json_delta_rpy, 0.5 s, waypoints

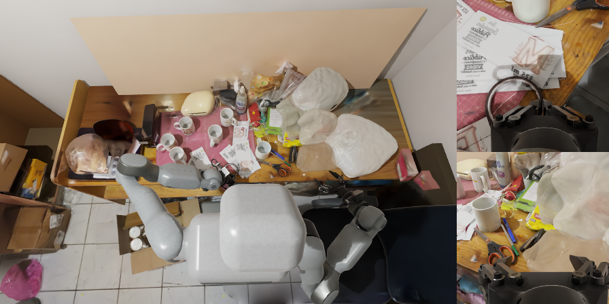R 300 -448 176, 74 32 -59, 41 -91 2, 89. L 344 -7 25, 29 -41 -86, -81 -58 0, 7. Camera 14 16 1320, 35 1 -94, -2 -100 -2

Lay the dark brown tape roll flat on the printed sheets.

{"left": {"position": {"x": 13.3, "y": -54.9, "z": 3.6}, "rotation": {"roll": -0.1, "pitch": -0.3, "yaw": 7.0}, "grip": 0.00}}
